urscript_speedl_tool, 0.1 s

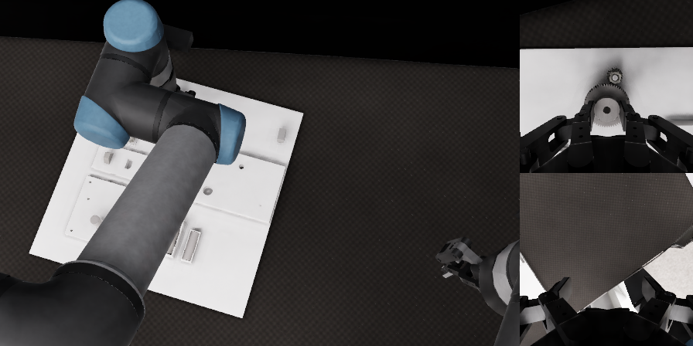R 270 801 80, 1 100 -1, 75 -1 -66, 85. L -172 1060 436, -1 100 0, 96 1 -29, 31. Camera 1111, 0 96 28, 100 0 0

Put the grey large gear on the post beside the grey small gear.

speedl(in_tool([0.000, 0.000, 0.000, 0.00, 0.00, 0.00]), a=5) # right
rq_move(0) # right
speedl(in_tool([-0.005, 0.000, 0.015, 0.00, 0.00, 0.00]), a=5) # left
rq_move(255) # left
